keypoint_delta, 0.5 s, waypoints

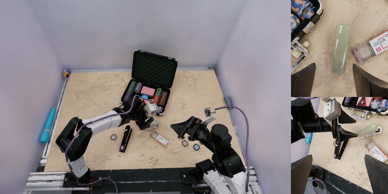R 158 731 322, -58 29 76, 65 73 21, 87. L 14 920 439, 67 70 25, 38 -4 -92, 60. Camera 1000, 0 83 55, 100 -1 0

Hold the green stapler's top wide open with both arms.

R500500500 L520496513506490493525484491
